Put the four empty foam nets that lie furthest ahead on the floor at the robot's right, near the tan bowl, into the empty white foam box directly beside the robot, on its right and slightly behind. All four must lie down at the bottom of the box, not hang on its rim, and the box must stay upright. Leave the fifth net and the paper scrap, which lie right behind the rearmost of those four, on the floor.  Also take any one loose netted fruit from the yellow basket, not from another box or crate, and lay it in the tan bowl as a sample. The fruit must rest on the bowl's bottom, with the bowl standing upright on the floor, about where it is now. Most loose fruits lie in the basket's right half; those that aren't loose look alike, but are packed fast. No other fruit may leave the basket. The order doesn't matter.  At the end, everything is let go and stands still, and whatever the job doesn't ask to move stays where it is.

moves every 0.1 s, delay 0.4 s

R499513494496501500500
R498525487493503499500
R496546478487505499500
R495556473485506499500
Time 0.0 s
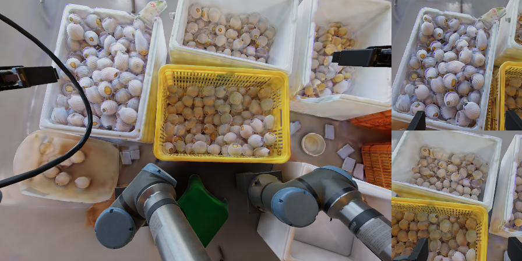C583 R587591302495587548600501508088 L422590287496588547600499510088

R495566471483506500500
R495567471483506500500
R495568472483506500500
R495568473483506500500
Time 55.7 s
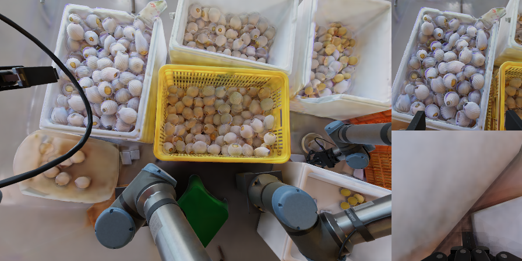C583 R670765229449578464460516590000 L422590287496588547600499510088

R499499502
R498499502501499500500
R498499502
R498499503
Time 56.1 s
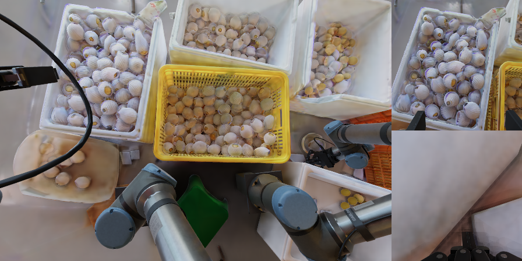C583 R669765229449578464459515590000 L422590287496588547600499510088

R499499502500499500500
R498499502
R499499502501499500500
R498499502
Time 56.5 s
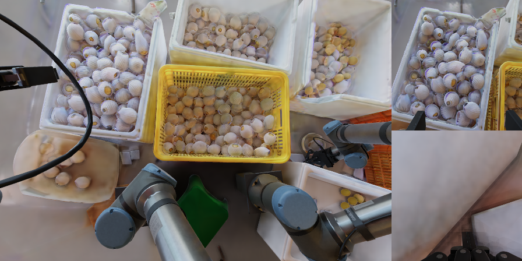C583 R668765230449578464458514590000 L422590287496588547600499510088

R499499502
R498499502501499500500
R499499502
R498499503501498500500
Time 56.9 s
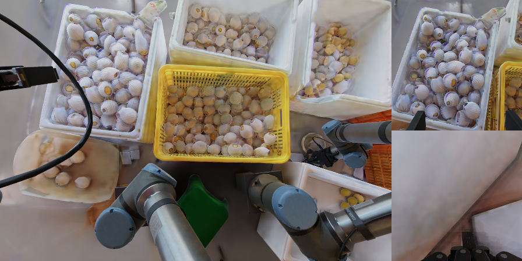C583 R667765230450578464457514589000 L422590287496588547600499510088

R499499503
R498499503
R499499502
R498499502501499500500
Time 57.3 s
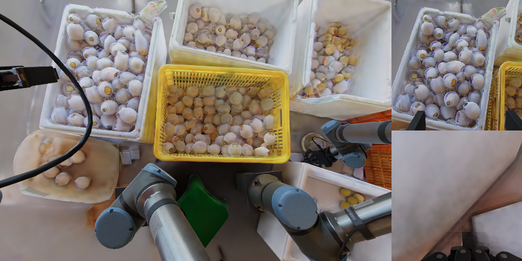C583 R666765231450579464456513589000 L422590287496588547600499510088

R499499502
R499499503
R499499503501499500500
R499499503
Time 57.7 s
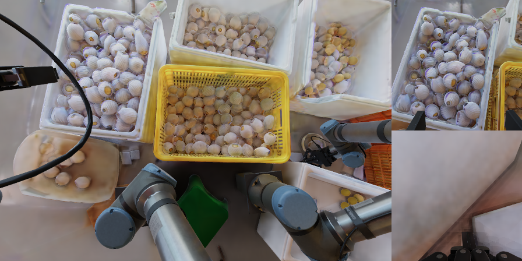C583 R665765231450579464455513589000 L422590287496588547600499510088

R498499502501498500500
R499499503
R498499503
R499499503501499500500
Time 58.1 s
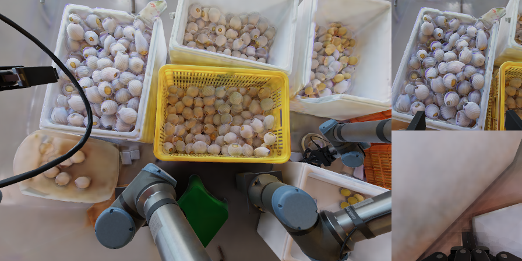C583 R665765232451579464454512588000 L422590287496588547600499510088

R499499502
R499498502501498500500
R499498502
R499499503
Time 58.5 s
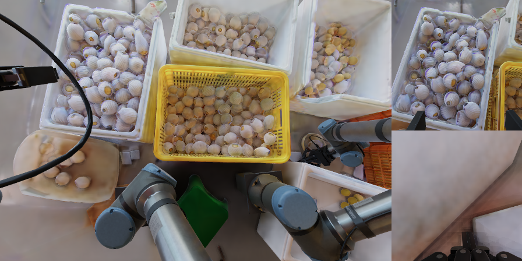C583 R664765232451579463453512588000 L422590287496588547600499510088

R499499503501499500500
R498499503501498500500
R498499502
R499499503501498500500
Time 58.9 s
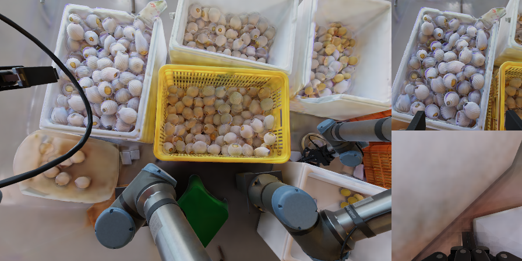C583 R663765233451579463452511587000 L422590287496588547600499510088

R499499502
R499499503
R499499503501499500500
R499499503
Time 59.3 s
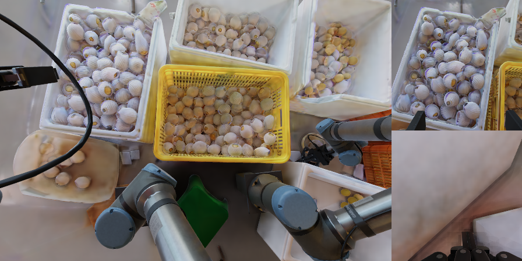C583 R662765234452580463450510586000 L422590287496588547600499510088

R499499503501498500500
R499499503
R499499503501498500500
R499499503
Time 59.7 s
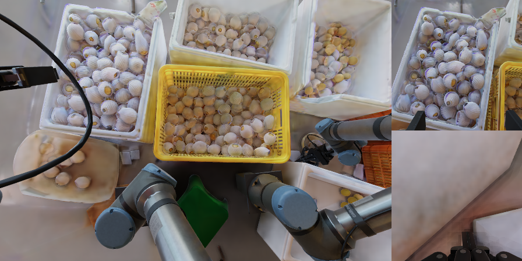C583 R662765234452580463449509586000 L422590287496588547600499510088

R499499502501498500500
R499499503
R499499503501498500500
R499499503
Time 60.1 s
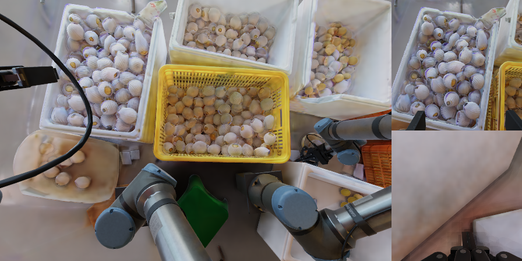C583 R661765235453580463448509585000 L422590287496588547600499510088

R499499503502498500500
R499499503
R499499504502498500500
R499499503
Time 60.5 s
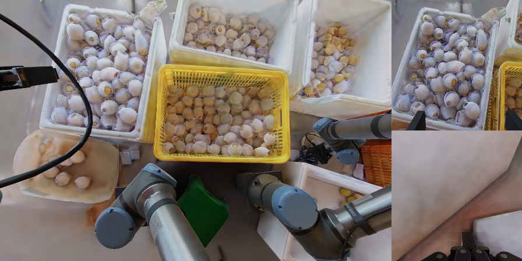C583 R661765235454580462446508584000 L422590287496588547600499510088

R499499503501498500500
R500499503
R500499503501498500500
R500499503
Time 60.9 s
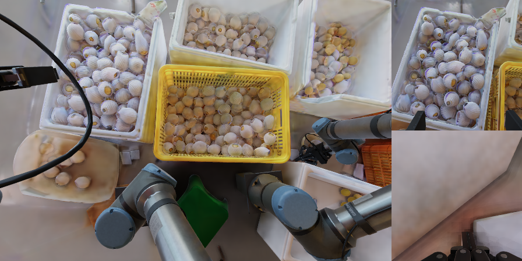C583 R660765236454581463445507583000 L422590287496588547600499510088

R499499504501498500500
R499499504
R499499504501498500500
R500499503
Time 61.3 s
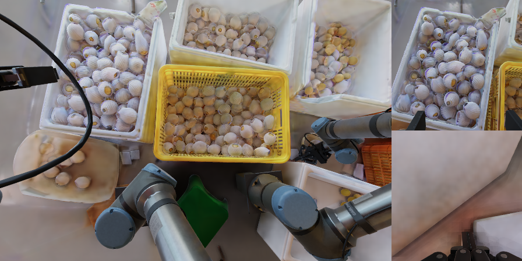C583 R660765237455581463443506582000 L422590287496588547600499510088

R500499503501498500500
R500499502
hold
hold
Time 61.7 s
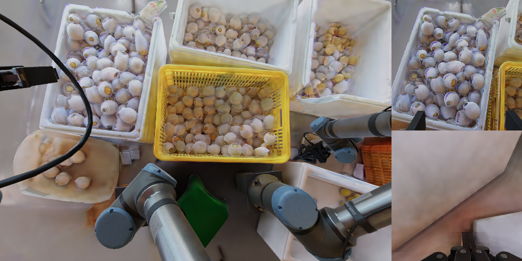C583 R659765238455581462442506581000 L422590287496588547600499510088

hold
hold
hold
hold
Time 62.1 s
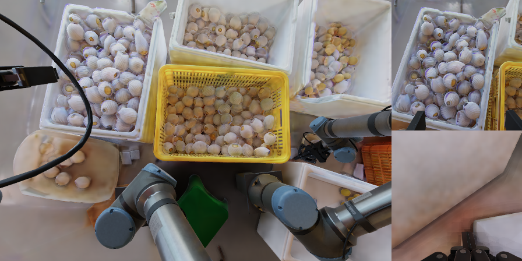C583 R659765238456581462441505580000 L422590287496588547600499510088

R495500496497501503500
R491499493495502507500
R487500491495502507500
R486500490497502505500
R487501496
R490501502
R493501510500501499500
R496501513
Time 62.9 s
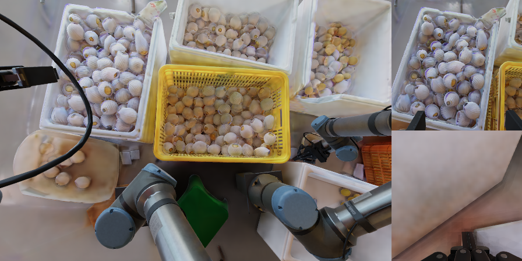C583 R656765236450577459442505581000 L422590287496588547600499510088

R497501516
R499501517501501500500
R498501517
R498501517
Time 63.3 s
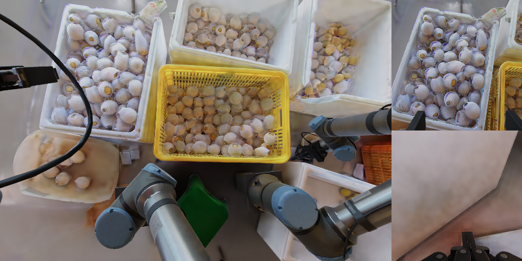C583 R653765238449576460442505582000 L422590287496588547600499510088

R499501517
R499501516
R500501516
R500501516501501500500
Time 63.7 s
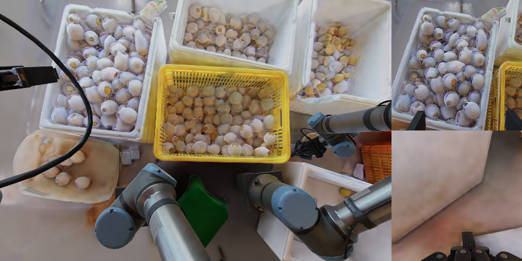C583 R652765244449577461443505582000 L422590287496588547600499510088

R502501516
R502501515
R502501510
R500502504
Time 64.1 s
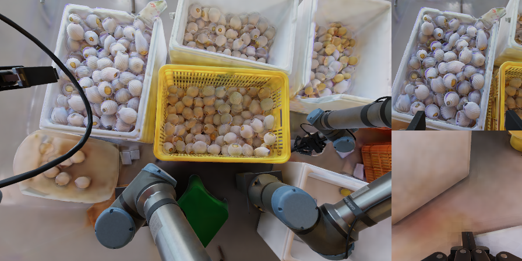C583 R652764250449577461443504582000 L422590287496588547600499510088

R500493500500502499500
R500484500501504498500
R501473505504511494540
R502471510507517490540
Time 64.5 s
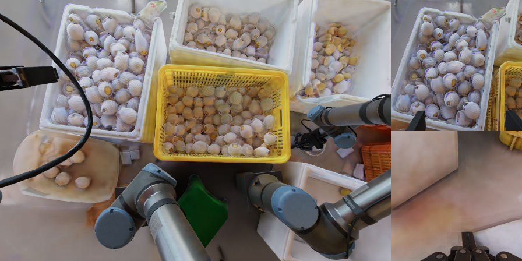C583 R653764255449577462444504583000 L422590287496588547600499510088

R502473515508522487540
R502477517508522487540
R501479520507520488540
R501479521506517489540
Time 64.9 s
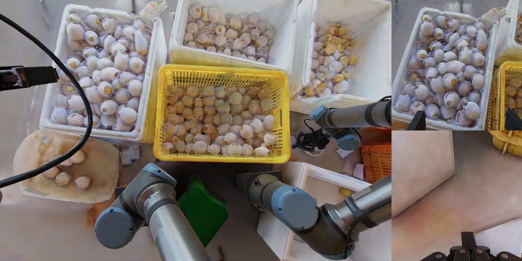C583 R653758256450581468451504587008 L422590287496588547600499510088

R500486514503510493534
R500494506501504497520
R500500500500500500507
hold
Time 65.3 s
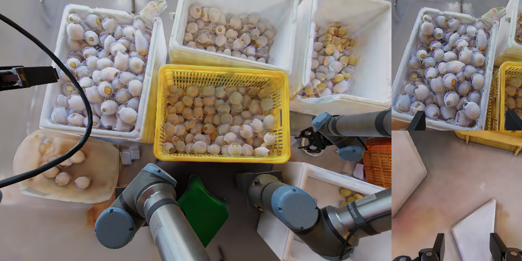C583 R654750262458590489475501597061 L422590287496588547600499510088

hold
hold
hold
hold
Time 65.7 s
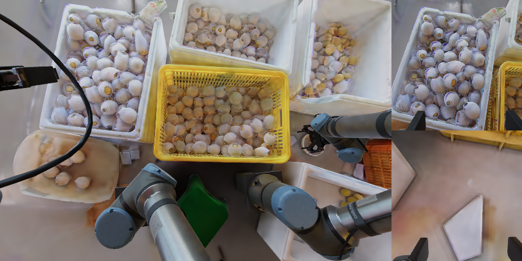C583 R654747265461592493481500598088 L422590287496588547600499510088

R496513499500503500500
R492526498499506501500
R489540496499508501500
R489543496499507502500
R492538497500505501500
R493530498
R495519499
R496514500
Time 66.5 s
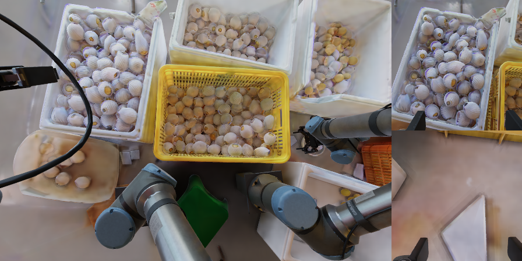C583 R651756264460592495488500599088 L422590287496588547600499510088

R498506500500500500460
R499503500500500500460
R499500500500500500460
R499501500500500500460
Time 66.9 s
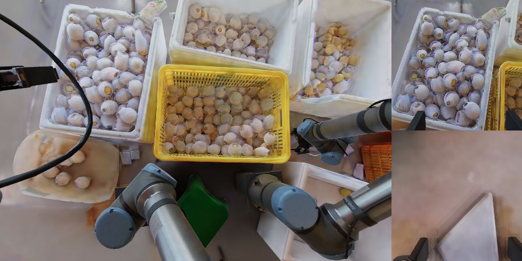C583 R649766263459591496491500600088 L422590287496588547600499510088

R499501500500500500460
R499501499500500500460
R499500499500500500460
hold
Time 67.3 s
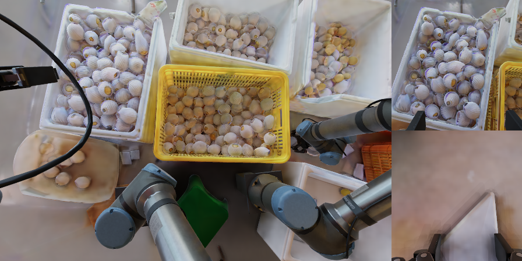C583 R649767263459591496491500600062 L422590287496588547600499510088

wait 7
R500489500
R501479500
R502456501
R504442502500501500490
R505428501
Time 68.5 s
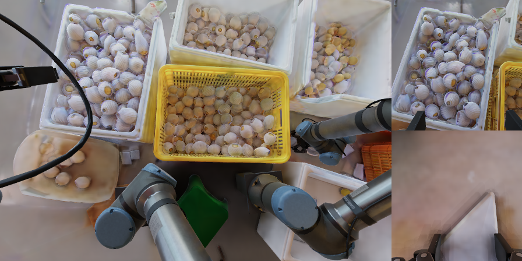C583 R648767263459591496491500600062 L422590287496588547600499510088

R505425500499502500490
R505423497
R506423494499503499490
R506424489500503499490
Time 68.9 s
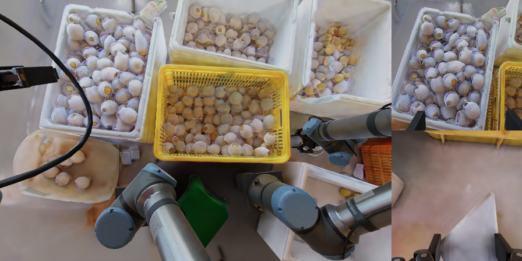C583 R649752263459591496492500600062 L422590287496588547600499510088

R506425485500504500490
R505428476500504500490
R505430470500506500490
R504437458500507500490
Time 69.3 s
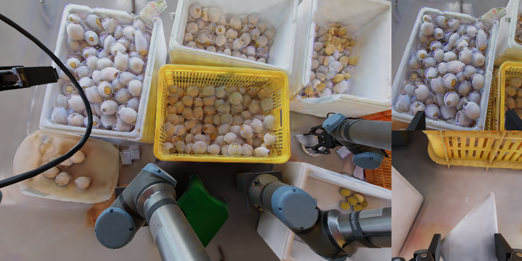C583 R650725262459591496494502600062 L422590287496588547600499510088

R503443450500509500490
R503455440501510500490
R501464435501512500490
R499481428501513501490
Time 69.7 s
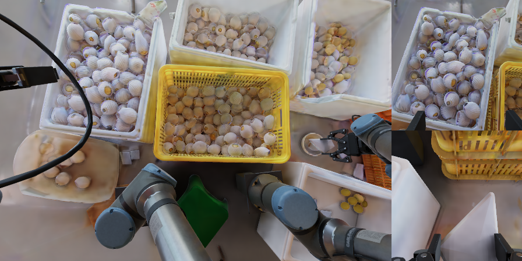C583 R652699253459591498501502600062 L422590287496588547600499510088

R497492427501515500490
R495511427501516500490
R494522430501517500490
R494539438500518500490
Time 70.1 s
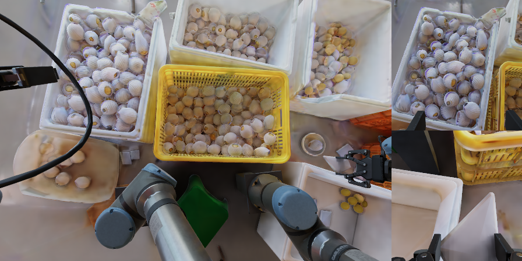C583 R652684231458591505514501599062 L422590287496588547600499510088

R494549444500519500490
R495560455500519500490
R497564461501519500490
R498569471500519500490
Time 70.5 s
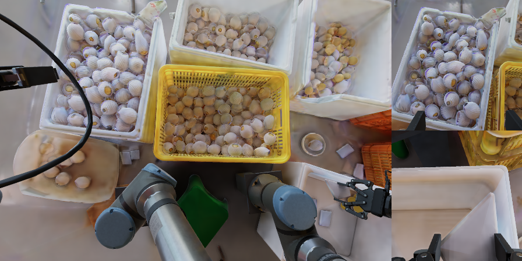C583 R651688205460591514534500594062 L422590287496588547600499510088

R499572476500520500490
R501574483499519500490
R502575487499519499490
R503574491499517499490
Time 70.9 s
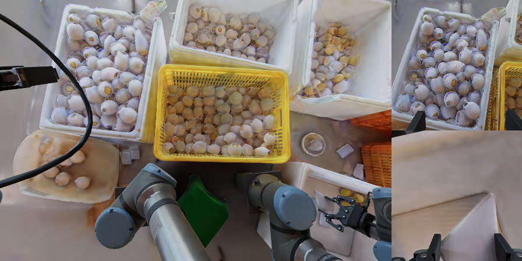C583 R649709189465591524555500583062 L422590287496588547600499510088

R503574493499516499490
R503562496500511500490
R502550497500507500490
R501531499500503500490
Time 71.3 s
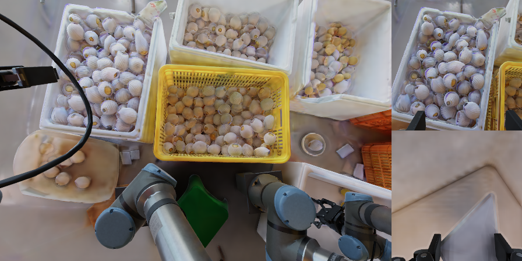C583 R650736183472591530573500568062 L422590287496588547600499510088

R500521499
R500509500500501500526
R501504499500500500526
R501500499500500500526
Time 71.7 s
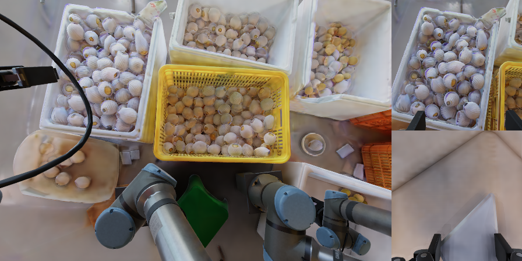C583 R650757182476591533582500558062 L422590287496588547600499510088

R501500499500500500519
R502500500500500500506
hold
hold
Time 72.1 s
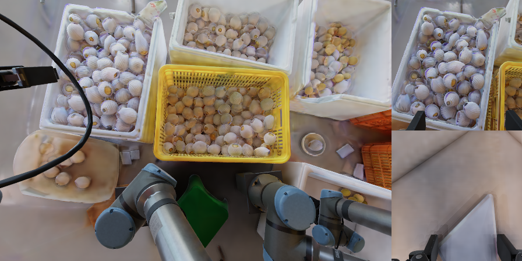C583 R650761182477591534582500557075 L422590287496588547600499510088

hold
hold
hold
hold
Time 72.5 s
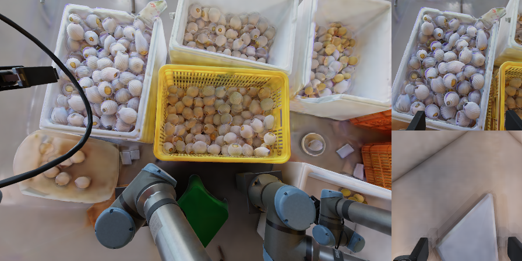C583 R650761182476591534582500557088 L422590287496588547600499510088

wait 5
R500490499
R501479499
R506459498499498499500
R510446497499497498500
R517434497498494498500
R519431497498493498500
R523430499497491497500
